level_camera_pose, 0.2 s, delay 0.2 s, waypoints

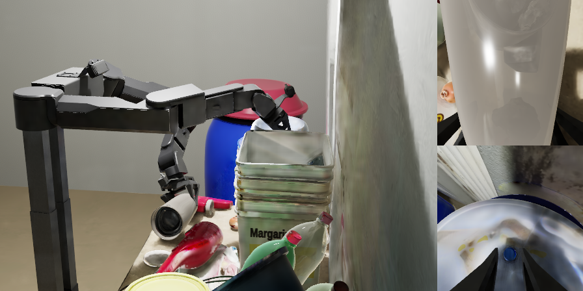R 217 554 1846, 64 71 29, 32 10 -94, 29. L -111 824 1833, 32 79 -52, -84 49 22, 79. Camera 882, 0 31 95, 100 0 0
R554638711564571529532510406029 L472706708532579448416549522079

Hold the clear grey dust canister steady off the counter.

R551628710564572529532510406031 L472706708533579448416549522038
